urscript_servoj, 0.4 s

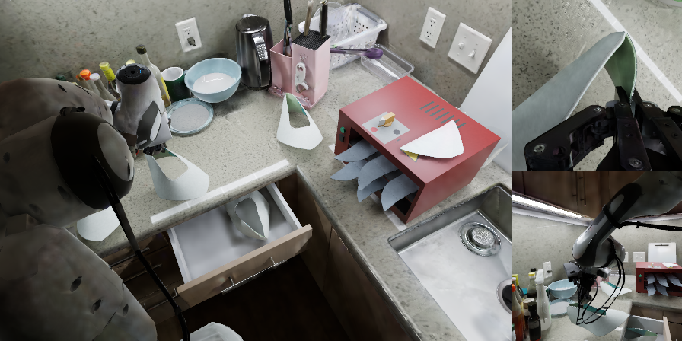R joints 41 26 -23 -112 31 150 102, 639 238 128, 23 20 -95, 95 -27 17, 7. Camera -11 -174 862, 60 13 -79, 8 -99 -10
servoj([0.7215, 0.4506, -0.3932, -1.9594, 0.5466, 2.6201, 1.7880])
rq_move(236)

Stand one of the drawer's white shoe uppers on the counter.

servoj([0.8082, 0.6183, -0.4771, -1.8356, 0.5291, 2.6650, 2.2176])
rq_move(254)
